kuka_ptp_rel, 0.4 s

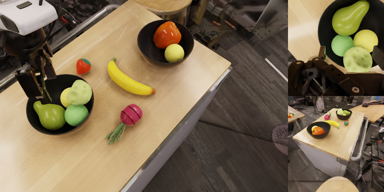R joints -11 -1 -3 -129 -13 144 -55, 567 -156 134, 24 -19 -95, -74 60 -31, 79. Camera 879 -195 553, -30 35 -89, 76 65 0

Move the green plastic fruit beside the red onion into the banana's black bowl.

PTP_REL {A1 -0.03, A2 -0.29, A3 -0.05, A4 -0.34, A5 -0.83, A6 0.33, A7 0.85}
GRIP(79.3)
